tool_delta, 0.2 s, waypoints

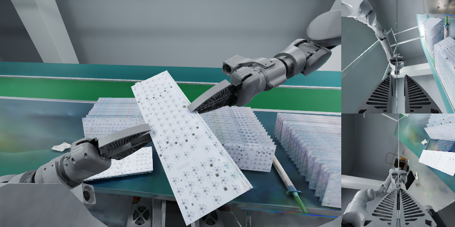R 58 192 284, -90 29 -33, 18 93 33, 3. L -58 235 241, 90 -28 33, 17 93 32, 32. Base. Camera 568, 0 59 81, 100 0 0

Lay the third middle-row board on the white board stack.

R498501500501500501497 L503498511501501500468 B500500500
